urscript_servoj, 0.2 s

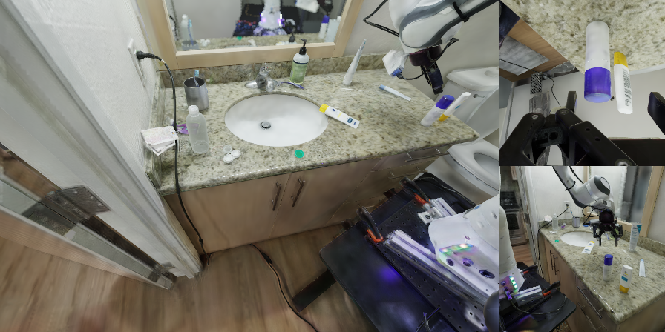R joints -7 10 -15 -125 -40 107 135, 369 -311 147, -52 -48 -71, 69 -73 -1, 71. Camera 148 584 495, 53 -34 -78, -51 -86 3
servoj([-0.1241, 0.1688, -0.2553, -2.1807, -0.6996, 1.8697, 2.3522])
rq_move(48)

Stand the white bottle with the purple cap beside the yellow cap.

servoj([-0.1237, 0.1357, -0.2563, -2.2234, -0.7284, 1.8915, 2.3451])
rq_move(46)
